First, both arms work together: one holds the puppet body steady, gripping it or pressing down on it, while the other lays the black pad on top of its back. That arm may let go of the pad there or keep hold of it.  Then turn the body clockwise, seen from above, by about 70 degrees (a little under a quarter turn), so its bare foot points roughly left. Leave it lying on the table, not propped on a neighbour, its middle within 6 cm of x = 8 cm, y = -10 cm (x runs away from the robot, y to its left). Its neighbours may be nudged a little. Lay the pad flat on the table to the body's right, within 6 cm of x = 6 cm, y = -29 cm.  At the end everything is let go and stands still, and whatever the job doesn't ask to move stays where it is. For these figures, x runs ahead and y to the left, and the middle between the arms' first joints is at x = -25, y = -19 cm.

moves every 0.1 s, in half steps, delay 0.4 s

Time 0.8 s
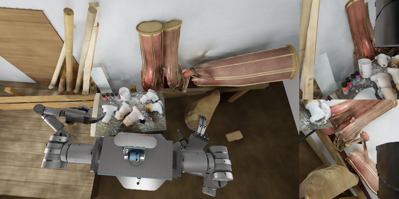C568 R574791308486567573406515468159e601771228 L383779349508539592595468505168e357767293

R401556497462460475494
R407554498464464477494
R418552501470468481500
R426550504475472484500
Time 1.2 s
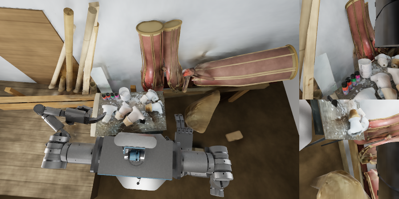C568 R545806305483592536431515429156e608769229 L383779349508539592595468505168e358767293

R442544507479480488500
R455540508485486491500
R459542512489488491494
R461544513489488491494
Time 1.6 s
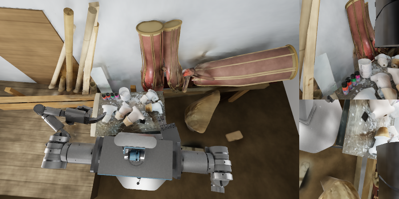C568 R528818304492599511452506413150e609770234 L383779349508539592595468505168e358767293

R463546513489488493500
R465546515489490493500
R469544515489492491500
R471540515491492493500
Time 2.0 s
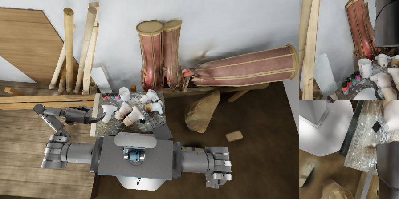C568 R514828305499600497465497407145e602773240 L383779349508539592595468505168e358767293

R477534514494492495494
R485532513495494494494
R493522513
R499514510498500498500
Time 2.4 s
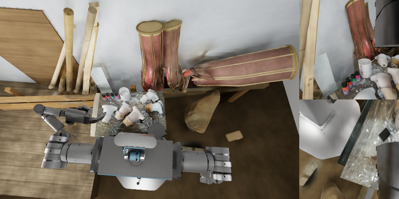C568 R506837307505599489472491404145e595774246 L383779349508539592595468505168e358767293

R505508506
R506504505
R508504505
R508502505
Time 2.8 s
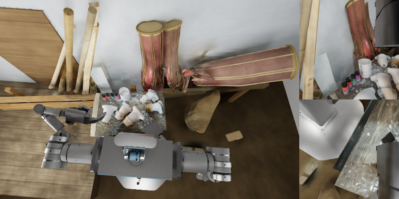C568 R502842308507599486475488404140e590774250 L383779349508539592595468505168e358767293

R508502505
R510504503
R506502501
R504502504
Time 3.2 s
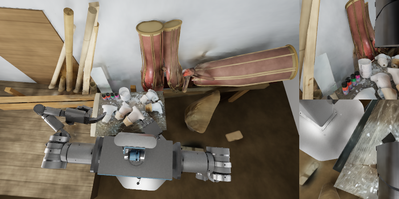C568 R502842308507599486475488404140e590774250 L383779349508539592595468505168e358767293

R502500502
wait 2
R500512500502500500500 L500500500500500500494
R502522502 L500500500500500500494
R504534504504498502500
R504544504506498503500 Le474498478
R504544504506500499500 Le466496473
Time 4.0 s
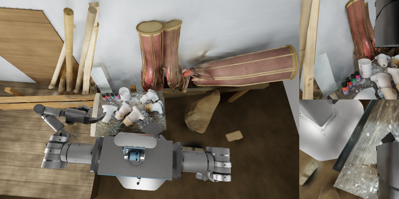C568 R502843309507599486475489404140e589774251 L383779349508539592595468505166e357767293

R502538504504500500500 L500502496
R499530506
R497524508
R495518506 Le468492475
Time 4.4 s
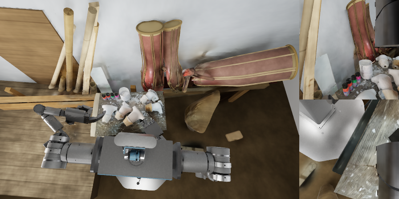C568 R504852309506599489475491404140e586774254 L383778349508539592595468505164e355767292

R495514506 Le466492475
R496512504 L500504496
R498510502
R498506500
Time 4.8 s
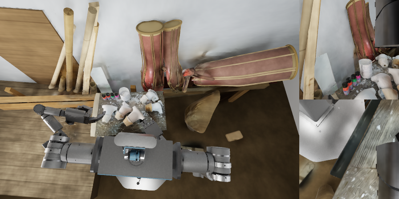C568 R503858311506599491475492403140e580773255 L383778349508538592594468505164e354767290

R500504500
R511504493 Le479492486
R521502488 Le479492486
R534502481
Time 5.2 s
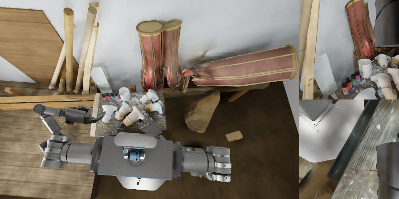C568 R502859312506599491475493403140e577772256 L383778349508539592595468505164e350766288

R544500474
R538502479
R529502483
R511496493
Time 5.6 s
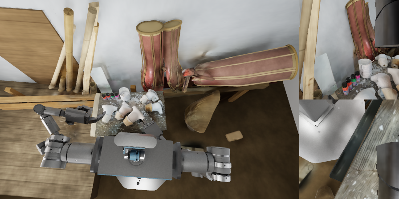C568 R505859309504599491476492403140e580773255 L383779349508539592595468505164e348765286

R496488500498502498500
R488484503496502498500 Le489496493
R484482505494502499500 Le489496493
R483486512494504497500
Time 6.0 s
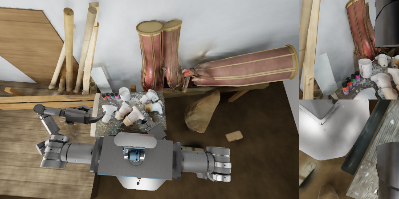C568 R511859306505599491476492403140e588774253 L383779349508539592595468505164e348765286

R479490518494504499500
R481494516494502499500
R485494513494502499500
R493500507
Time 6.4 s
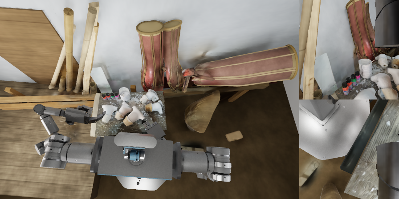C568 R510857307508599486473489404140e588774253 L383778349508539592595468505164e347765285

R498506502
R500510500
R500510500
R526504496500490500500 L502502498498496498500
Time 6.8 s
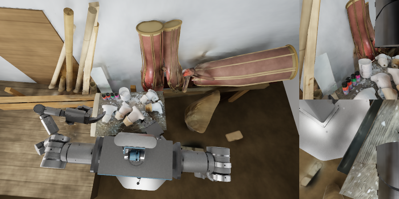C568 R506856309508598482472485405140e586774254 L383779349508539592595468505164e347765285

R551502490500478500500 L503506494494494497500
R583504489502470498500 L509512487488488495500
R599500487502464498500 L511518483483482491500
R608502491502462498500 L514524477481476488495
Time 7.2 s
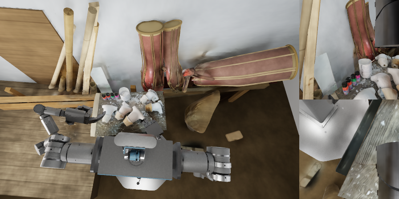C568 R506857310508598483473485405140e587773255 L384779349508540591595468506164e347765285

R604502497502462498500 L518528472477472486495
R584502499502468496500 L521532468473470484495
R568502502504474496500 L523534466468466483500
R536490503502486498500 L525536464466462481495
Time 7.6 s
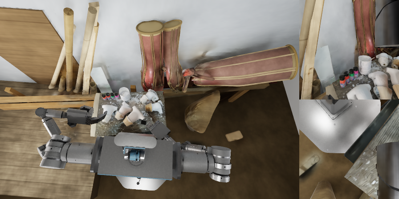C568 R525857306512598485501485401140e609768264 L386783345498551586590464523161e352769279

R512478503 L527538462464460481500
R500474502 L525540460464460481495
R500474500 L524540458464460481500
R495486506502504502493 L526540458462460479495
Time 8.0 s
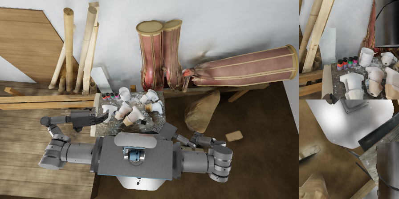C568 R539857305516598489520486403140e621761272 L391790338485571569575462554154e364775267

R489496517506508503493 L527540460464460479500e564490430
R476500528510514505482 L525538464466462481500e560484432
R467500537512518505483 L525538462466466483500
R463500539515522507476 L523532466471468485494
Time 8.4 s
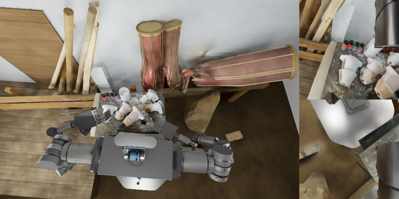C568 R539852306515598489518486403135e623759272 L396798329481589540548473583147e379777253

R460500544515524509481 L519528470473470486494
R461500540515522507480 L516524475477476488500
R463500539515520507484 L514520479483480489500e525478466
R470502527508514505489 L509514487487486493500e509482467
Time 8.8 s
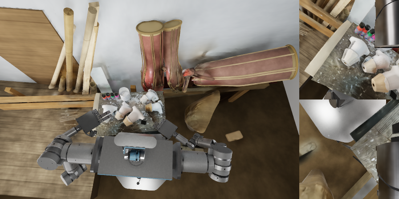C568 R534852314511599498505497400102e617764268 L401806322486598512520491598143e392774242

R479500518506508501493 L507508489492492497500
R491498509 L504504496
hold
hold
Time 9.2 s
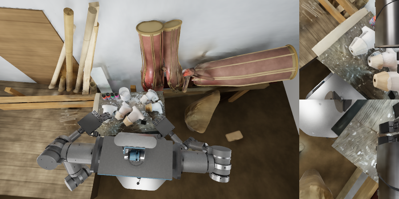C568 R527853322507600506491507401078e606770265 L403811317492600495505506600141e400770236

hold
R491500487498504500509
R482500475494508501509
R464502457488512501524
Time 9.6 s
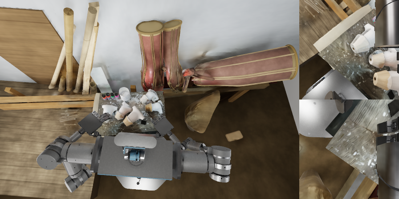C568 R526852323507599508489508401076e602771264 L404811317493600494503506600141e401769235

R453500442484514501521
R444500439482516502528
R440500437482518502522
R444500453486514501516
R447500466488510501509
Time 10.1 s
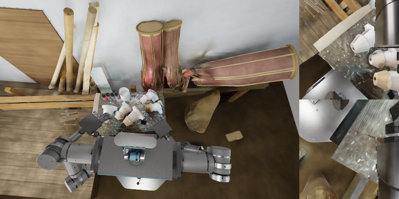C568 R519853315508600500481501402107e598773257 L404811317493600494503506600141e401769235

R455506492492508501500
R461514511496506500500
R470518519
R476520520498502500500
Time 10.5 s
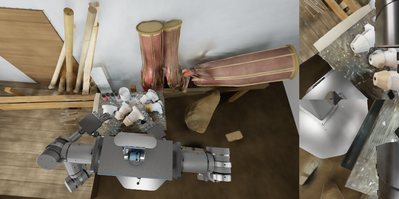C568 R507853305507599488470491405139e587774250 L404811317493600494503506600141e401769235

R485518515
R491514509
R496510504
R498508502
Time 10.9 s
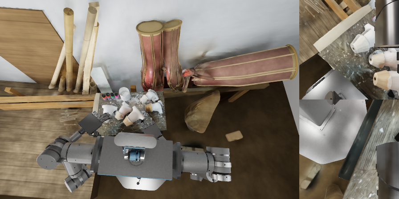C568 R501857309506599485467488406139e577773251 L404811317493600494503506600141e401769235

R516504497500494500500
R531500491500490498500
R557500487498484498500
R579500483498478498500
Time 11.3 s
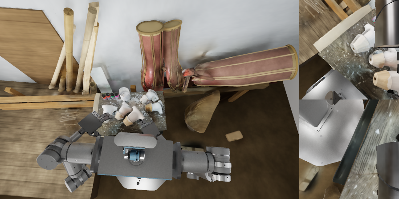C568 R499858310506599486466489406139e574772253 L404811317493600494503506600141e401769235

R587500484498478498500
R585500485498476496500
R585500487500476496500
R585502487500478496500
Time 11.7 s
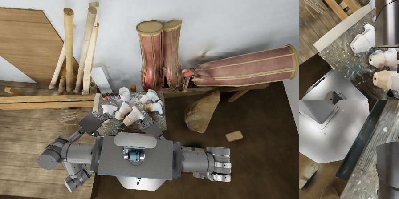C568 R506858307507599485477487404140e586773254 L404811317493600494503506600141e401769235

R583500489500476496500
R581500489498476496500
R564498494500482496500
R546498498502488498500
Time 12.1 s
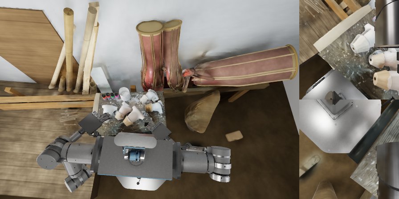C568 R526858303511598485496485401140e610769260 L404811317493600494503506600141e401769235

R524488498500494498500
R508478501
R500474502
R500474502
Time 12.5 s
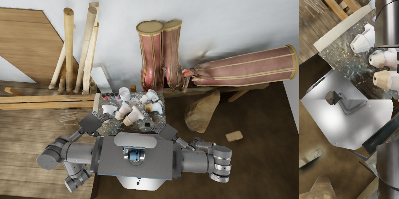C568 R539857301514598486510484402140e622763265 L404811317493600494503506600141e401769235

R495486510504502502493
R488498519506504503493
R477502532510508505482
R468502547515512507484
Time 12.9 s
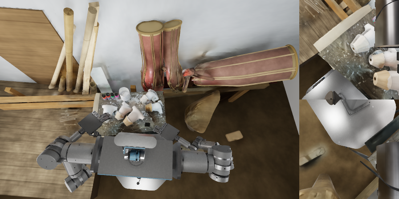C568 R541854300516598486511484402139e625761265 L404811317493600494503506600141e401769235

R463502553515514507477
R457500558517514507481
R459500556517514507479
R462502549517512507484
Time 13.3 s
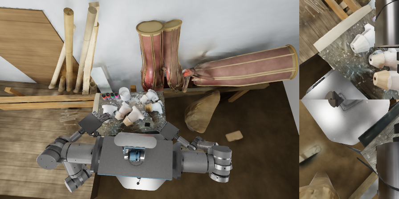C568 R537853308513599493505492400117e621764264 L404811317493600494503506600141e401769235

R473502534510508505489
R484502523506506501493
R491500511
R496500500
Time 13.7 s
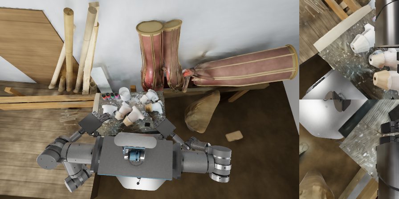C568 R530853319508600504495504400084e610768265 L404811317493600494503506600141e401769235

hold
hold
R493498491498502500509
R488498479494504501509
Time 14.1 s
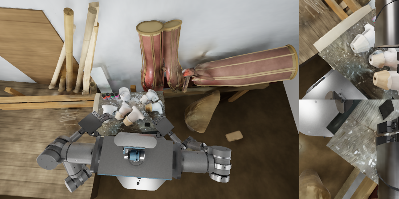C568 R527853324507599508492509401076e603770264 L404811317493600494503506600141e401769235

R477494462488508499524
R468492451486510497521
R461492445484510499528
R457492446482510500522
R460492459482510500516
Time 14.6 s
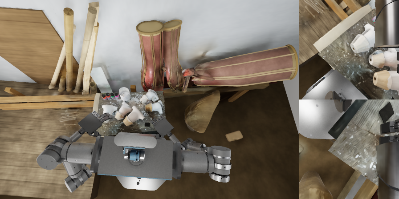C568 R524853319508600503488504401100e603771261 L404811317493600494503506600141e401769235

R466494473486510499509
R467500489490508499500
R468506499490506499500
R476510504492504499500
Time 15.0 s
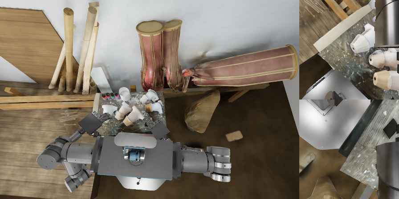C568 R516851309510599490481492402136e600773254 L404811317493600494503506600141e401769235

R480512506494504501500
R490512503
R498512500
R500512500
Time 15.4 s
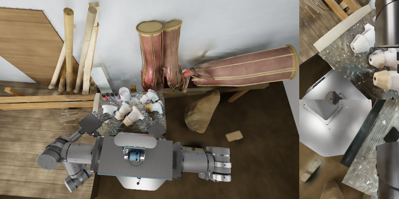C568 R510852307510598482476485404139e594774252 L404811317493600494503506600141e401769235

R500510500
R510506497502494500500
R520502494500490500500
R533500489500486498500
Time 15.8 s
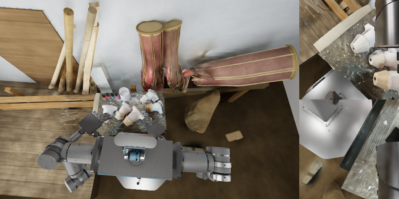C568 R509855308510598481474484405139e591774253 L404811317493600494503506600141e401769235

R543500488502480498500
R545502488500480500500
R545502490500482500500
R543500492502480498500
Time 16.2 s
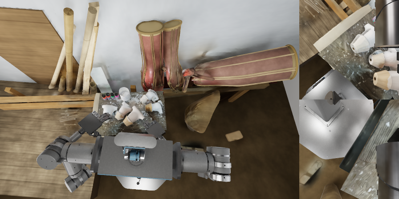C568 R512855307511598482481484403139e596773255 L404811317493600494503506600141e401769235

R545502492502480498500
R536502495500484498500
R528502498500488498500
R514490499
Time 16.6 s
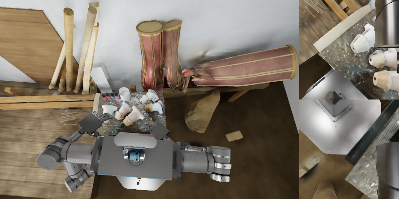C568 R520855304513598484497484401139e608770259 L404811317493600494503506600141e401769235

R504478502
R500474500
R500474500
R497486508504502502493
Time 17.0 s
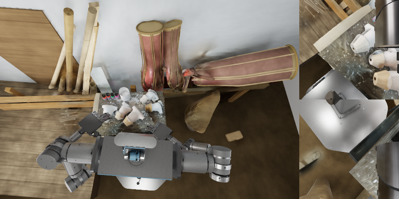C568 R526855302516598485506484401139e615767263 L404811317493600494503506600141e401769235

R493498517506504503493
R486502529510506503482
R482502542514508505483
R476502548517508507476
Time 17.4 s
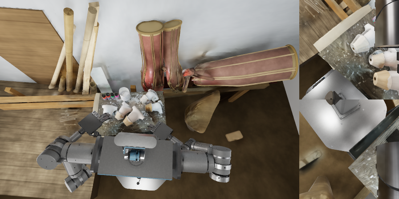C568 R526850303515598486505485401135e616767262 L404811317493600494503506600141e401769235

R474502552519510506481
R476502548517510507479
R478500542514508505484
R485500531512506503489
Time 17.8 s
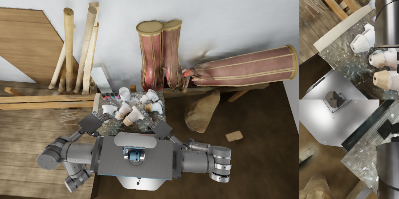C568 R523851312511599496499496400102e611768263 L404811317493600494503506600141e401769235

R488500521508504503493
R493502511
hold
hold
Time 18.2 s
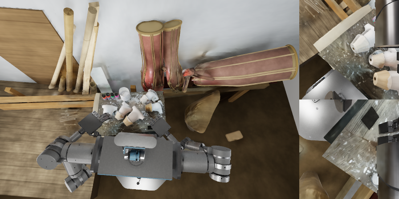C568 R519851322507599507492508401077e602771264 L404811317493600494503506600141e401769235

hold
hold
R498512500500504500500 L504502504
R494522501500506500500 L511504509502500504500
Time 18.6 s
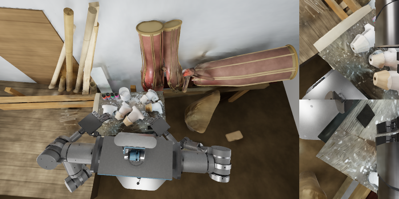C568 R518851323507599509492509401075e597771264 L404811317493600494503506600141e401769235

R490528499500508500504 L524508518507500509500
R492530501500508500500 L532510525507500513500e521486488
R494524497 L543512532509500515500e523482486
R498516496 L551516536512502517500
R500512496 L556518539512502519500
R500510496 L556520543512502521500e536476497
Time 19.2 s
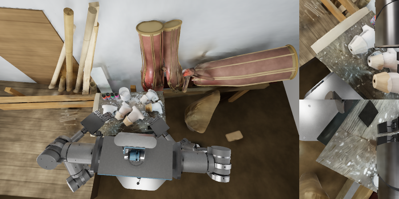C568 R517856324507599508487509401078e591772263 L407813320488599497502503600141e405767235

R496506496500500500491 L560522545514500521500e524478494
R494504497498500500491 L562524543514502521500
R492504497498500500485 L560524539512502517500
R490502497500500500488 L554524539512500517500
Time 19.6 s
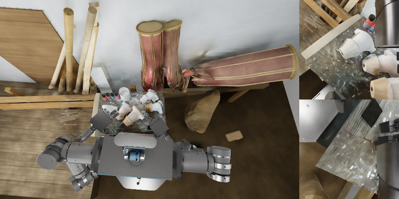C568 R517859324507599509485510402079e583772262 L419817330470595508503493600141e414762235

R492502495500500500486 L547526532509500515500e501500506
R492502495500500500489 L543526528507500513500e488508505
R492504499500500500486 L532524519505502508504
R494506503500500500489 L521524512504502504500
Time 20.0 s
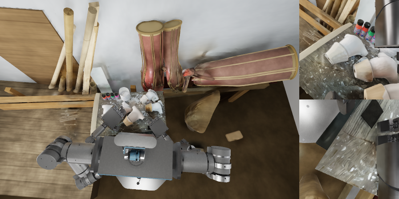C568 R516860323508599509485510402061e579772261 L430823339454587517506483598141e420758236

R496504502500500500491 L509526507
R496504502500500500493 L504528500e472520500
R500504502 L502530500e464524499
R500500500 L500500500
